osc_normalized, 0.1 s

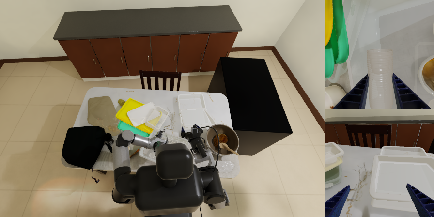R 438 -210 173, 96 16 -25, 16 -99 -2, 103. L 364 111 32, 46 32 -83, -39 -77 -51, 42. Camera -88 31 1330, 52 -4 -85, -7 -100 0

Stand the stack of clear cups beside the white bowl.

[0.000, 0.000, 0.000, 0.000, 0.000, 0.000, -1.00, -0.018, -0.017, 0.021, 0.003, 0.004, 0.001, 0.37]
